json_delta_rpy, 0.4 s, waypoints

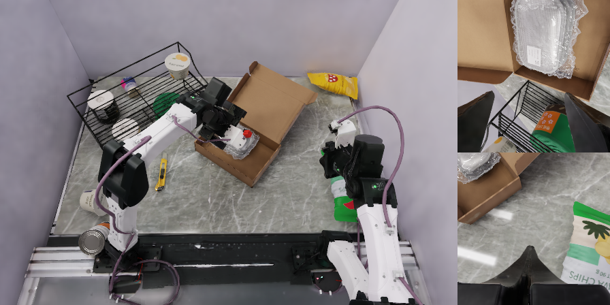R 236 -281 221, 80 22 -56, 27 -96 1, 0. L 396 6 176, 27 -46 -85, -68 53 -51, 85. Camera -181 21 963, 51 -3 -86, -2 -100 2

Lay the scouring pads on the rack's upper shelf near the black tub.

{"right": {"position": {"x": -0.1, "y": -0.1, "z": 0.0}, "rotation": {"roll": 0.0, "pitch": -0.1, "yaw": 0.0}}, "left": {"position": {"x": -5.2, "y": 0.0, "z": -6.2}, "rotation": {"roll": 0.4, "pitch": 1.2, "yaw": -1.0}, "grip": 1.00}}
